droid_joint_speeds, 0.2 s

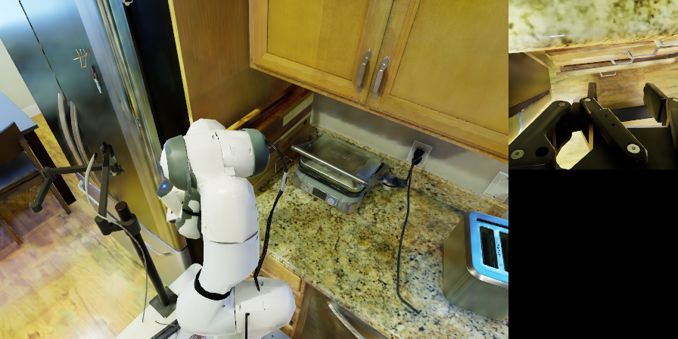R joints 42 23 15 -139 -64 150 -59, 265 372 -12, 33 -15 -93, -12 -99 12, 47. Camera -203 -220 1051, 55 45 -70, 62 -78 -1

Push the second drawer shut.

[-0.21, -0.55, 0.24, -0.21, 0.87, -0.08, -0.81, 0.00]
